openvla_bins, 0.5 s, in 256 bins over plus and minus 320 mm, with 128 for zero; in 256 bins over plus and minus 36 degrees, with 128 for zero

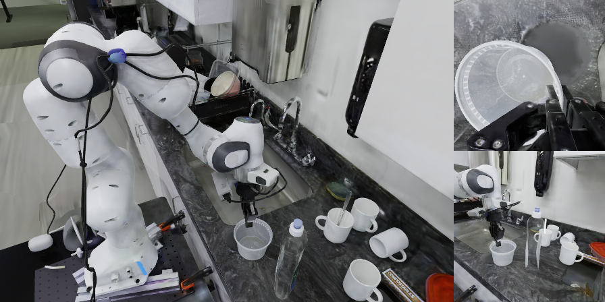R 68 227 927, 4 91 40, -19 -39 90, 5. Camera 949, 1 -79 -61

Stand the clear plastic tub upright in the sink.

128 125 126 128 128 127 0
